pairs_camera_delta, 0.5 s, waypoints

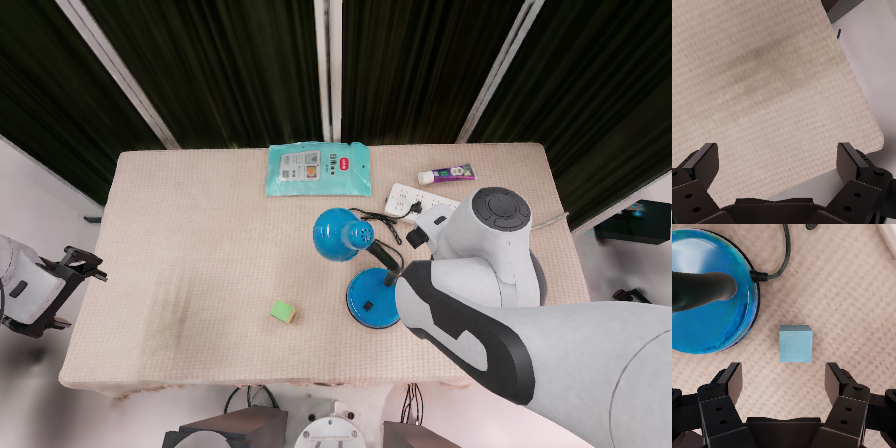R 206 113 736, 2 41 91, 82 -53 22, 60. L -442 132 629, 2 41 91, -47 81 -35, 83. Camera 840, -2 -40 -92

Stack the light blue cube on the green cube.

R: position x=+9 y=+2 z=+19 rotation rx=-0.1 ry=-0.2 rz=-0.6 grip=-1 | L: position x=+0 y=+0 z=+0 rotation rx=+0.2 ry=+0.0 rz=+0.3 grip=+1
